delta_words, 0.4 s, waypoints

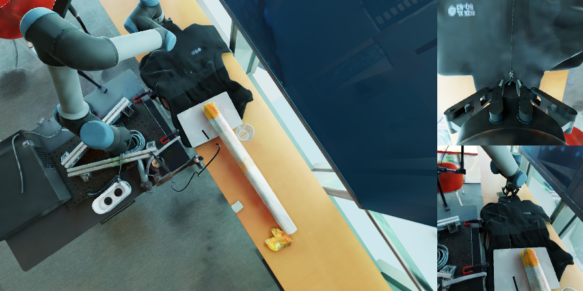R -296 1234 707, 0 100 0, -85 -1 -53, 30. Camera 1302, 0 100 9, 100 0 0

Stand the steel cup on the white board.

R right 14 up 92 near 21 close 10
